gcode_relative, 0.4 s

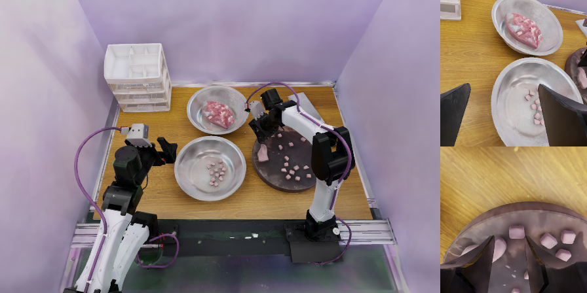R 388 -145 73, 26 29 -92, 71 -70 -2, 37. L 251 236 247, 94 -25 -25, -17 -94 30, 86. Camera -169 45 965, 50 -1 -87, -1 -100 0

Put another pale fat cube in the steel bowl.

T1 G91 G1 X0.3 Y-0.1 Z-9.6 A-0.1 B0.1 C0.0 S36.4
